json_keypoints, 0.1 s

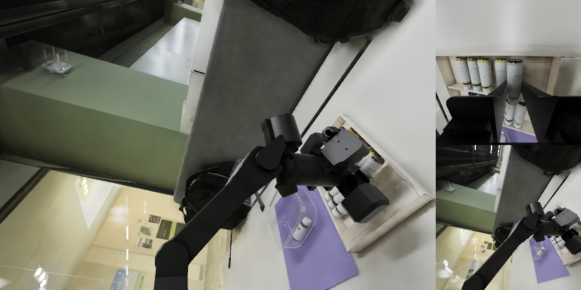R 500 -163 36, 25 1 -97, -97 -5 -25, 20. Camera 195 -382 390, 78 61 -13, 5 -28 -96
{"arm": {"points": [469.8, -164.5, 151.6, 519.6, -161.9, 40.6, 481.1, -164.0, 30.5]}}

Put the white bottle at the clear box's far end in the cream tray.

{"arm": {"points": [470.3, -163.6, 145.8, 517.1, -161.5, 34.0, 484.6, -163.2, 25.4]}}
